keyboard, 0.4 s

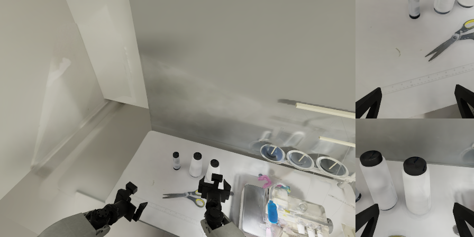R 152 788 378, 19 37 91, 98 1 -21, 89. L -197 803 301, 42 67 61, 82 1 -57, 88. Base. Camera 975, -2 71 71, 100 2 0

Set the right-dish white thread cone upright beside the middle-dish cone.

esc
